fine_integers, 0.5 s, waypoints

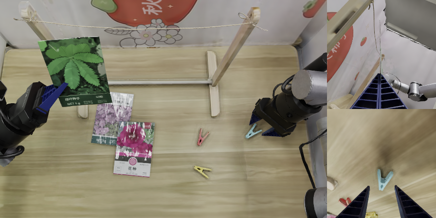R 333 -371 40, -11 22 -97, -69 -72 -9, 48. L 421 131 337, 36 -78 52, -84 -3 54, 2. Camera 215 -70 954, 21 -2 -98, -7 -100 0
33326,-37081,4038,-27501,10972,2732,4757,42076,13070,33721,10691,-2468,11960,243

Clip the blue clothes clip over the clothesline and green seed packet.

33741,-37625,3390,-26868,13441,3453,4799,43597,12755,35969,10076,-2876,11820,0
